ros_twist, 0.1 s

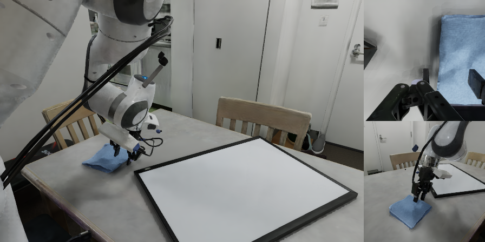R 473 301 22, -7 35 -94, -19 92 35, 56. Camera -14 -364 537, 72 56 -41, 62 -79 0

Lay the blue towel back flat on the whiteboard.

twist: {linear: {x: 0.000, y: 0.000, z: 0.000}, angular: {x: 0.00, y: 0.00, z: 0.00}}
gripper: {position: 0.056}
